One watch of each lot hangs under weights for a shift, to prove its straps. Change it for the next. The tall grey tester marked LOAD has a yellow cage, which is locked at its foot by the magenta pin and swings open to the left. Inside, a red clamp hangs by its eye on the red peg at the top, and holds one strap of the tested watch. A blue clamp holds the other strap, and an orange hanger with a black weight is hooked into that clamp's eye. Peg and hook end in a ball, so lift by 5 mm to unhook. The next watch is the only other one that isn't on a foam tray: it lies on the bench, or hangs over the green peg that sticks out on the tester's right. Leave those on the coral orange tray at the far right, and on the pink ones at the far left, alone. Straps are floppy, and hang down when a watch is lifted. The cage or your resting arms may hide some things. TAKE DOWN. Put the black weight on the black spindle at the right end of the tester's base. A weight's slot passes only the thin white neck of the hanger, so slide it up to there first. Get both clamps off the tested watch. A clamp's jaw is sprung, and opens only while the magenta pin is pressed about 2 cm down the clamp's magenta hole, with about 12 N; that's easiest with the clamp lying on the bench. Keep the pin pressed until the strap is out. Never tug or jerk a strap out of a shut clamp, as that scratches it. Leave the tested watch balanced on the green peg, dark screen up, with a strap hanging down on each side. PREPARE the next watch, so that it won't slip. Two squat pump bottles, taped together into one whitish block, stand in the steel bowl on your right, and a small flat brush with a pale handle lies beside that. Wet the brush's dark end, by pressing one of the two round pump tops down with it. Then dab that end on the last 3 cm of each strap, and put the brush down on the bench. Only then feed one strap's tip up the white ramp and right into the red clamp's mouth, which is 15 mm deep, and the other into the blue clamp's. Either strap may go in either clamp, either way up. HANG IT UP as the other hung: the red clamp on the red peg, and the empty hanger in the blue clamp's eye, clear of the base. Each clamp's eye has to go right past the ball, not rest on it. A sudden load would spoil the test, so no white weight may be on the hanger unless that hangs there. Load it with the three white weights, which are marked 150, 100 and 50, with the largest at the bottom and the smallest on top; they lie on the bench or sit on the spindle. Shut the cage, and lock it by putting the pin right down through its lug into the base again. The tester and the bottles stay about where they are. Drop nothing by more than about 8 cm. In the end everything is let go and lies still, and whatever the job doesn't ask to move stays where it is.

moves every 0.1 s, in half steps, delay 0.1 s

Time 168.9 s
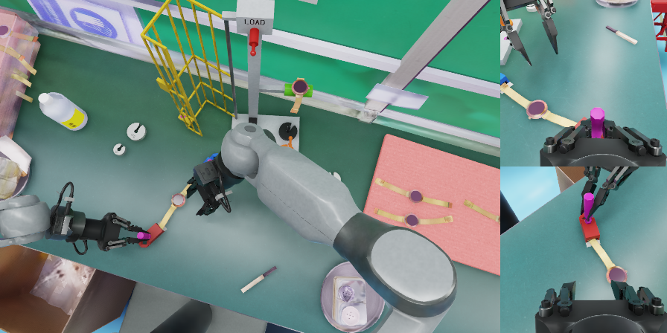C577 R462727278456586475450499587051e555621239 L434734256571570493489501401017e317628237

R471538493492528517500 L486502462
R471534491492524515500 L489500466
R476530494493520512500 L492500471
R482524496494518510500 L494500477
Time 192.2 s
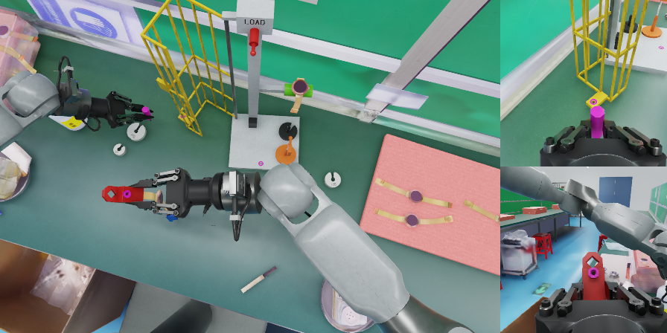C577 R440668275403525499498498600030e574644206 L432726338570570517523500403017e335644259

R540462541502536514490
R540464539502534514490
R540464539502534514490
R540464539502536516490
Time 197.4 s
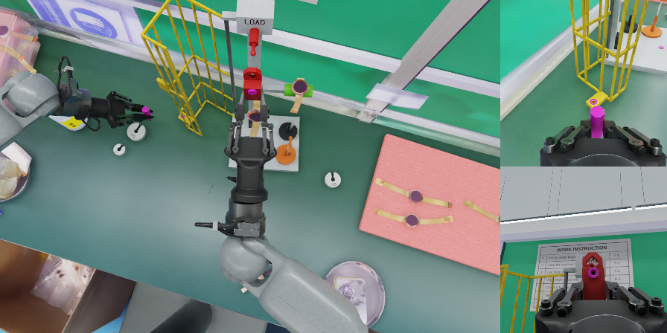C577 R501637318503459591600497496030e569665193 L432726338570570517523500403017e335644259

hold
hold
hold
hold
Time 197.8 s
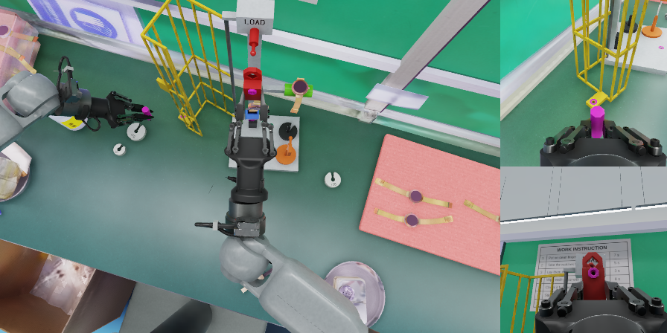C577 R501637318503459591600497496030e569665193 L432726338570570517523500403017e335644259

hold
hold
hold
hold
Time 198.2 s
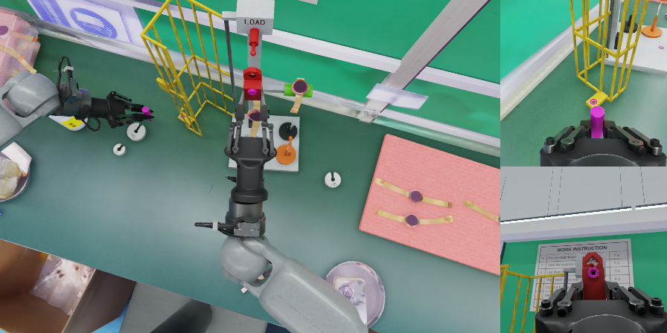C577 R501637318503459591600497496030e569665193 L432726338570570517523500403017e335644259

hold
hold
hold
hold
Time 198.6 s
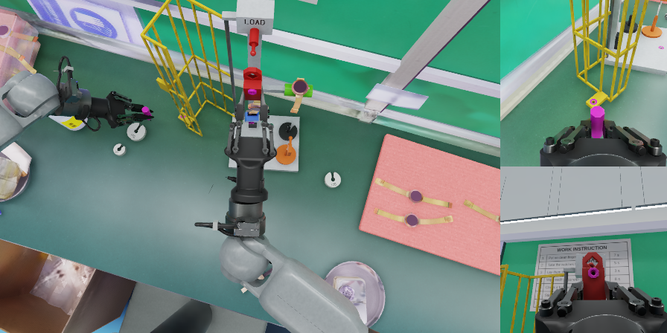C577 R501637318503459591600497496030e569665193 L432726338570570517523500403017e335644259

hold
hold
hold
hold
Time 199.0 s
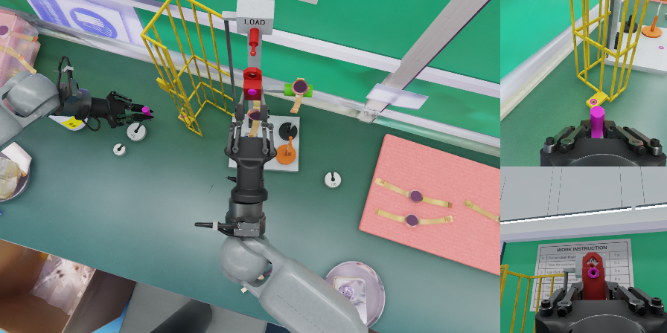C577 R501637318503459591600497496030e569665193 L432726338570570517523500403017e335644259

hold
hold
hold
hold
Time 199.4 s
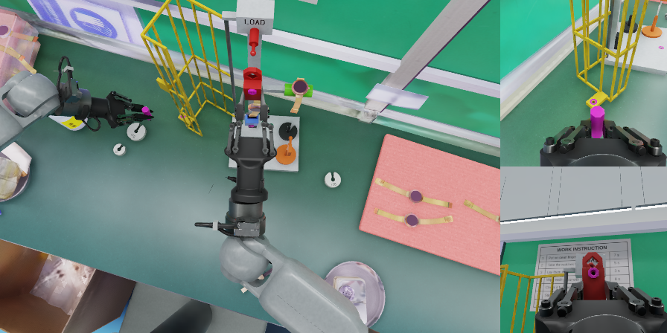C577 R501637318503459591600497496030e569665193 L432726338570570517523500403017e335644259

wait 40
R499496513
R501492525
R502488531
R502490531
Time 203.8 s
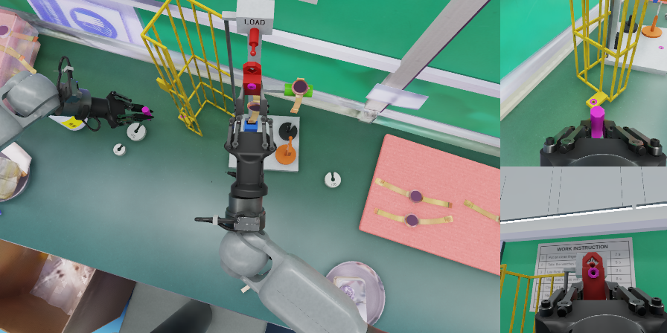C577 R501636321502459591600497496030e568665195 L432726338570570517523500403017e335644259

R502494529
R501496525
R500498516
R501498512
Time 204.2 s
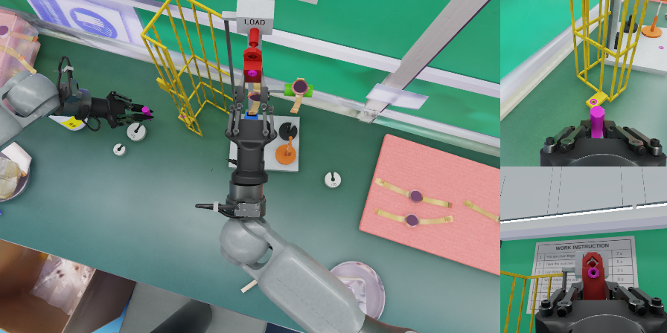C577 R501636326502459591600497496030e567665198 L432726338570570517523500403017e335644259

R501500512
R501498512
R501498512
R502498508
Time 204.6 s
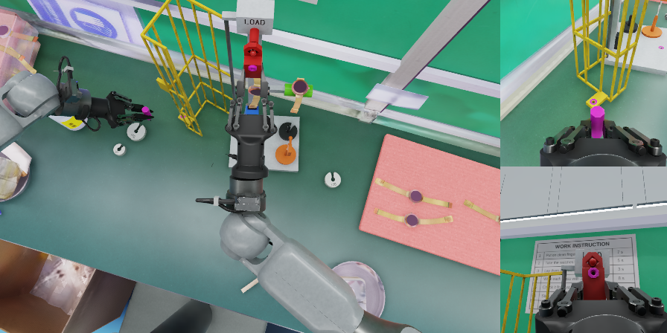C577 R501636328502459591600496496030e566665200 L432726338570570517523500403017e335644259

R501502504
R500506500
R500508500
R500508500
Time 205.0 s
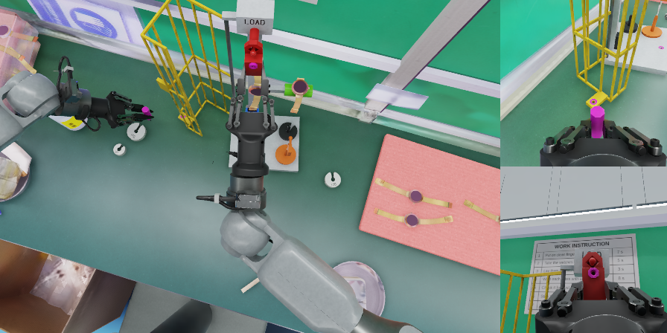C577 R501636329503459591600497496030e566666200 L432726338570570517523500403017e335644259

R500506500
hold
R498502499
hold
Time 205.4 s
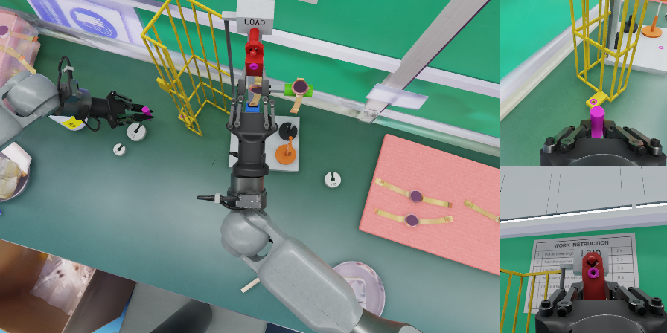C577 R502636329503459591600497495030e566666200 L432726338570570517523500403017e335644259

hold
hold
hold
hold
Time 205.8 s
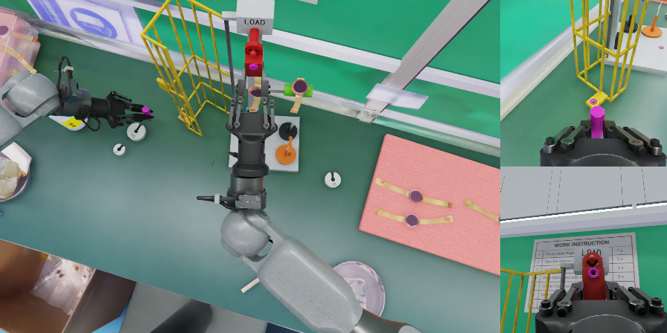C577 R502637329503459591600497496030e566666200 L432726338570570517523500403017e335644259

hold
hold
hold
hold
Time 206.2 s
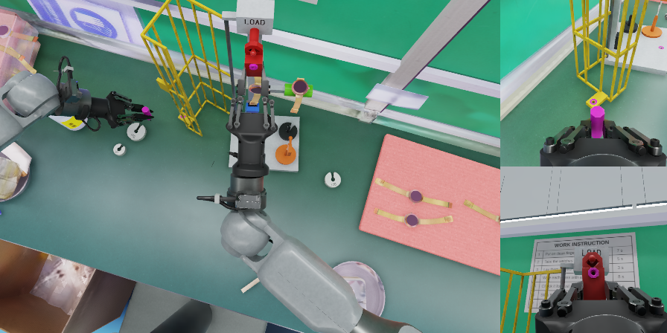C577 R502637329503459591600497496030e566666200 L432726338570570517523500403017e335644259

hold
hold
hold
hold
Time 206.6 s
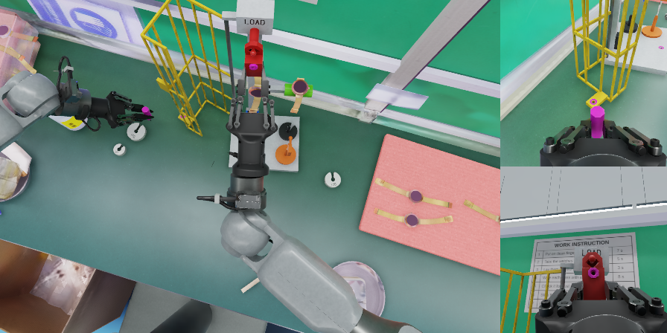C577 R502637329503459591600497496030e566666200 L432726338570570517523500403017e335644259

hold
hold
hold
hold
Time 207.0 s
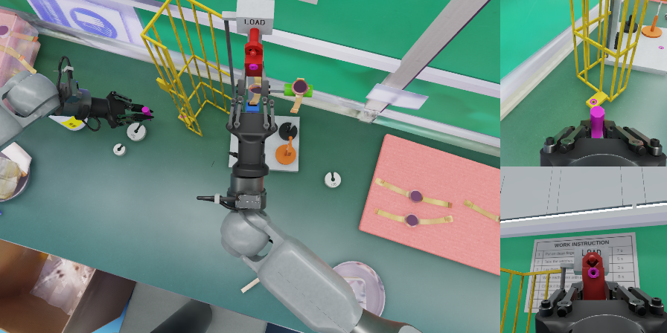C577 R502637329503459591600497496030e566666200 L432726338570570517523500403017e335644259

hold
hold
hold
hold
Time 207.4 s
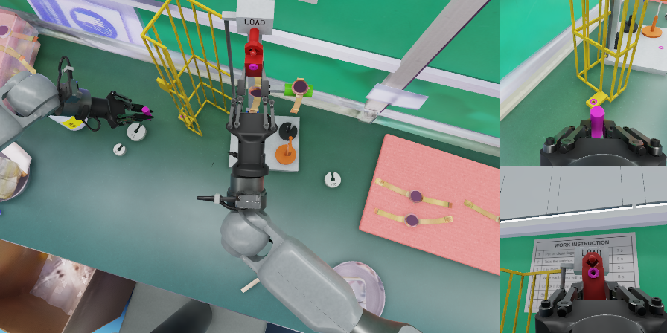C577 R502637329503459591600497496030e566666200 L432726338570570517523500403017e335644259

hold
hold
hold
hold
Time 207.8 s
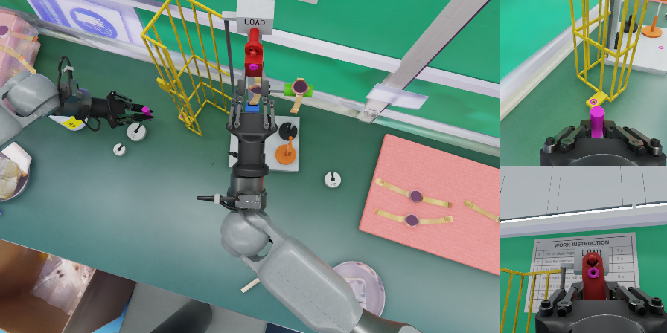C577 R502637329503459591600497496030e566666200 L432726338570570517523500403017e335644259

hold
hold
hold
hold
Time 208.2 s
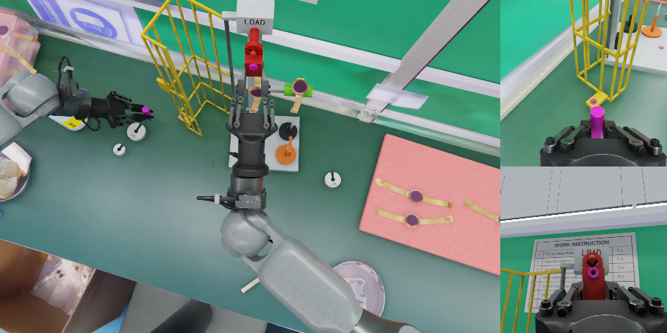C577 R502637329503459591600497496030e566666200 L432726338570570517523500403017e336644259

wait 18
R500500500499500498521 L527502507
R500500500499500498521 L552504515
R501512473500500500518 L567502519500504500490
R500528448500502500506 L560502521
R506556447492500500500 L551504521
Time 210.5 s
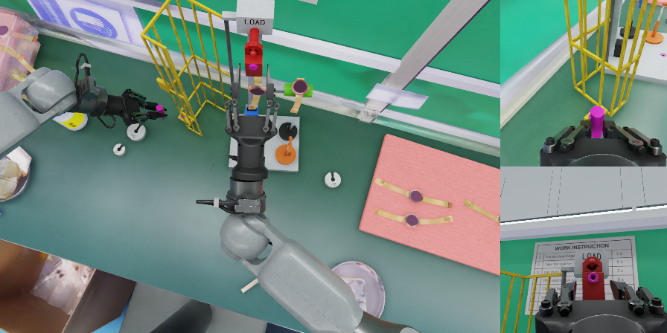C577 R501637326503458591600496495049e567666198 L443727340570570516522500402017e342647264

R513570455485500500500 L545504519500502500490
R517562464487502499500 L535502515
R518564474486500502500 L520506511e521516507
R523570479482500503500 L508514508e513516503
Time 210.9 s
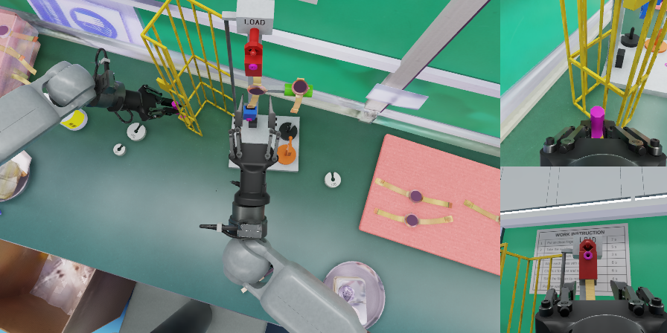C577 R503648317503464593600497495049e569665190 L452728343570570515520500402017e349649268

R528576480480502501500 L505518505
R517552485487500499500 L502514501
R517552485487500499500 L500508500
R522564484484500502500 L498504501
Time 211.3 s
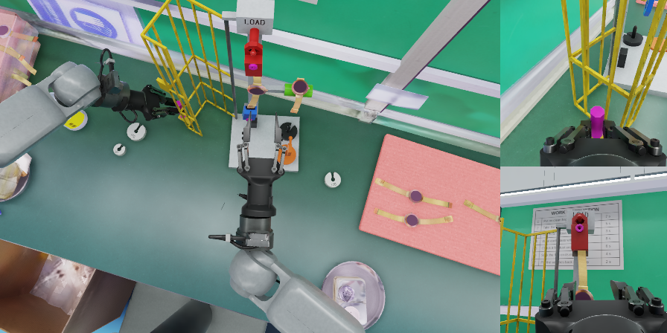C577 R507659314504474597600498495049e572663185 L453730344570570515521500402017e351651268

R525576479480500501500
R519550485487502499500
R519550485487502499500
R521564484484500502500
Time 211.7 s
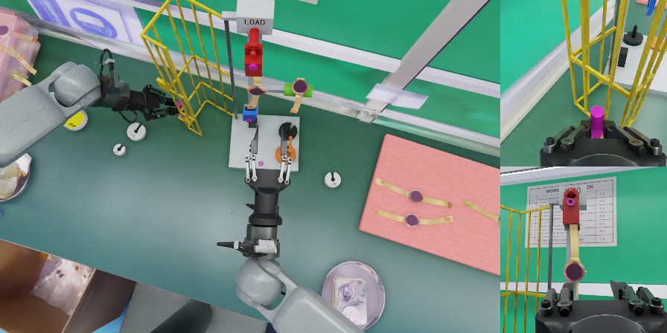C577 R510670311504484599600499495049e574661180 L453730344570570515521500402017e351651268

R525576479480500501500
R519552486487502499500
R519550486487502499500
R522564482484500502500
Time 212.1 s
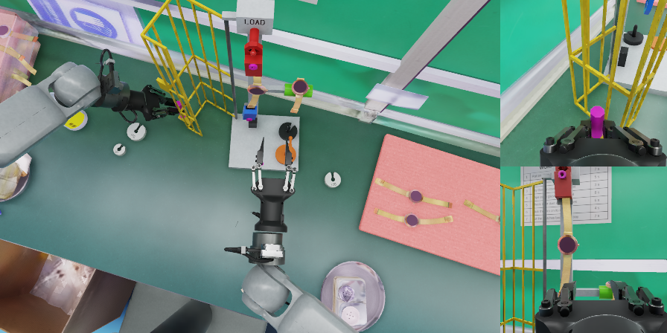C577 R513680308505493600600499495049e575659177 L453730344570570515521500402017e351651268

R527576478480500501500
R523554485485502500500
R521550486487502499500
R524564481484500500500
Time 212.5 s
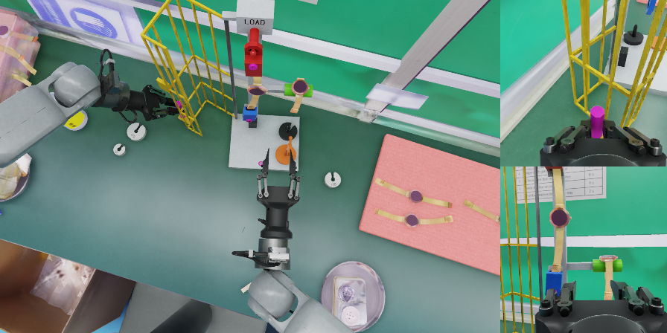C577 R517690305505503600600501495049e576657174 L453730344570570515521500402017e351651268

R527572478482500501500
R523552485487502499500
R519542486489502499500
R515542488490500501500
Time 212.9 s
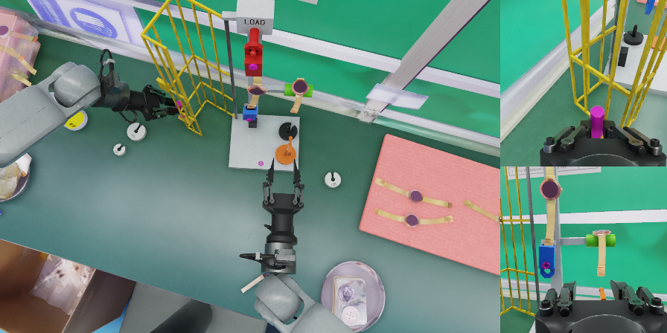C577 R520702302505513599600501495049e577655172 L453730344570570515521500402017e351651268

R515540488490500501500
R516534489492502500500
R514528492494502500500
R511526493494500500500
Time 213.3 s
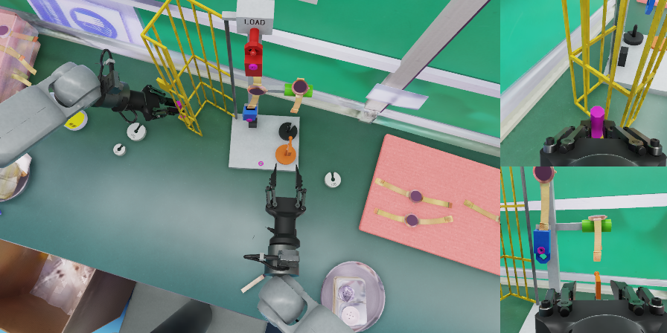C577 R522708301505519598600502495049e578654171 L453730344570570515521500402017e351651268

R509520494
R511518493
R511518493496502499500
R509518494e504492505
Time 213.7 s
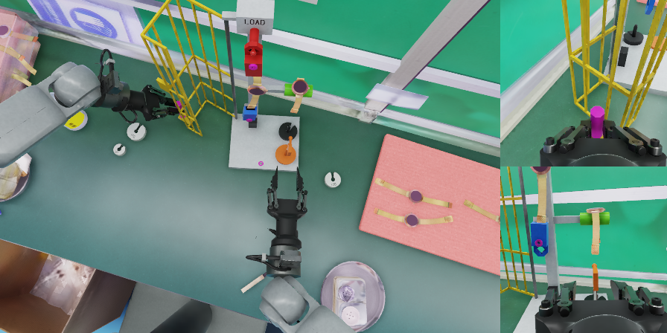C577 R523711300505521598600502495049e578654171 L453730344570570515521500402017e351651268

R507516496496500499500
R508510498
R510506497
R506506498
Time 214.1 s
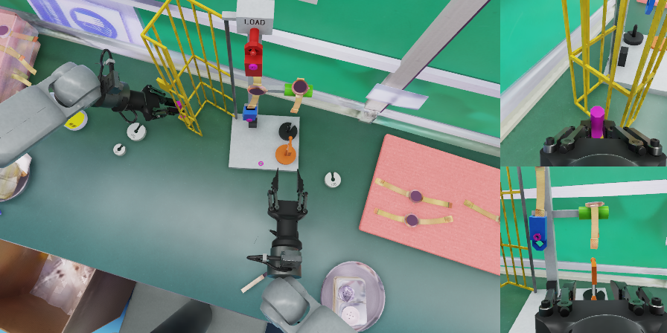C577 R524713299505523597600502495049e578653172 L453730344570570515521500402017e351651268

R506504498
R506504498
R504504499
R504504499
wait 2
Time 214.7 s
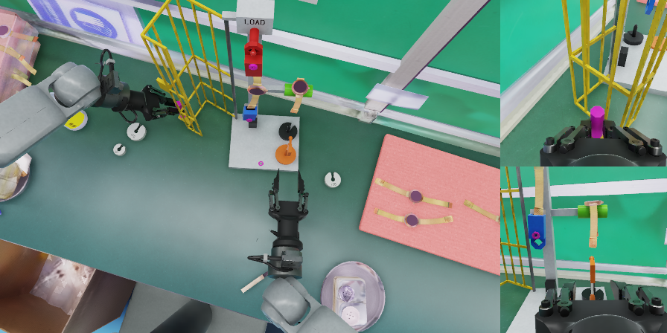C577 R524713299505523597600502494049e578653172 L453730344570570515521500402017e351651268

hold
hold
R500502523498502501484 L502504499502502493490
R501504541498504501484 L501506498503502489490
R499496550502504501489 L497510497501498489490
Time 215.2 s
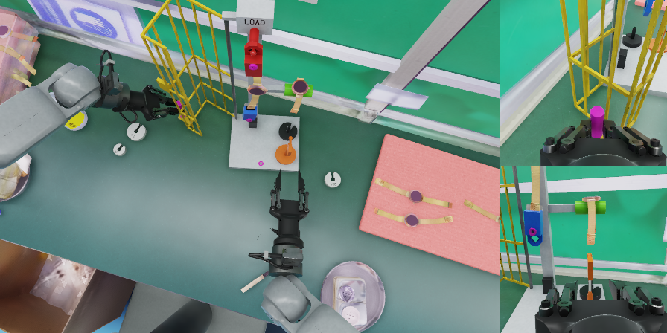C577 R525715301506525597600501493041e578654173 L454730344572567515520501402017e351652268

R497496542 L498504501501498489490
R496498524 L497500503
R497498519 L494502502
R497502519 L498502501
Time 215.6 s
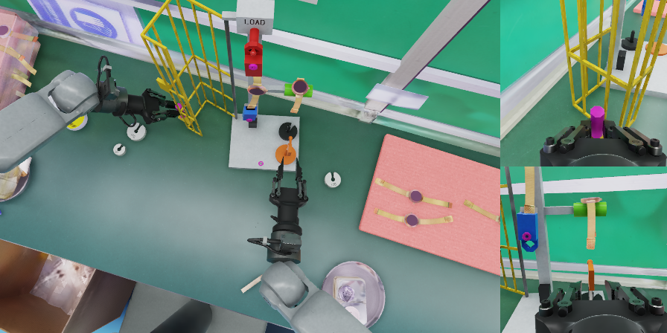C577 R525715307507524597600502492034e576657177 L454732344576563516520501402017e350654266

R499500521 L498506501
R498500517 L498504501
R498498515 L500502500
R498498515 L502502499
